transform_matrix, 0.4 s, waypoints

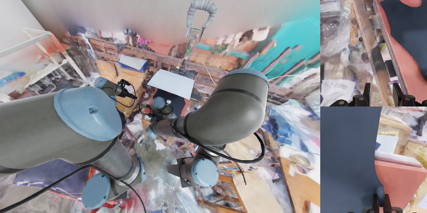R 514 -22 23, 42 13 -90, 17 96 22, 9. L 593 129 110, 28 -53 -80, -66 -71 24, 34. Camera 53 5 747, 55 -12 -83, -12 -99 7
right matrix: -0.892 0.173 0.418 0.514 0.247 0.961 0.128 -0.022 -0.380 0.218 -0.899 0.023; gripper: 0.009
left matrix: 0.695 -0.661 0.283 0.593 -0.461 -0.711 -0.531 0.129 0.552 0.238 -0.799 0.110; gripper: 0.034

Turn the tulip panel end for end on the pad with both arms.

right matrix: -0.892 0.172 0.418 0.514 0.245 0.961 0.128 -0.022 -0.380 0.216 -0.899 0.023; gripper: 0.000
left matrix: 0.905 -0.426 0.007 0.640 -0.363 -0.780 -0.510 0.089 0.223 0.459 -0.860 0.081
